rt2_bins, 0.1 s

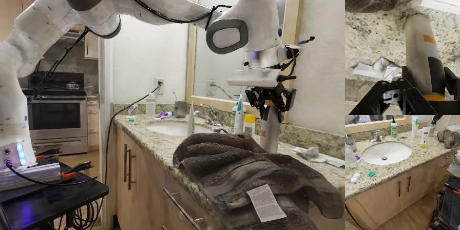R 472 -681 135, 40 -11 -91, 27 96 0, 52. Camera -217 -814 224, 80 59 -15, 60 -80 4

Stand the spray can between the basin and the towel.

0 125 134 134 128 128 128 220
